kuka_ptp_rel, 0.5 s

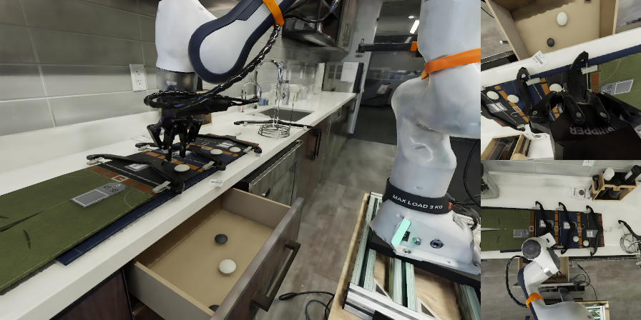R joints 30 10 -2 -123 -11 141 48, 534 261 301, 17 -4 -99, 22 98 -1, 36. Camera 80 649 523, 50 -78 -37, -83 -55 3

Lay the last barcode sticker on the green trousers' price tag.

PTP_REL {A1 -0.29, A2 -1.55, A3 -0.70, A4 -2.79, A5 1.65, A6 -0.46, A7 9.26}
GRIP(60.4)
